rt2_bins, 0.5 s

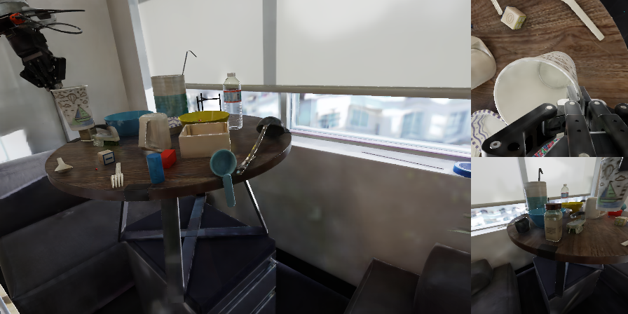R 358 197 174, 16 -23 -96, -49 83 -27, 7. Camera 70 -610 241, 75 55 -37, 58 -81 -5

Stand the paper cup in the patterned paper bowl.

0 128 128 128 128 127 129 233
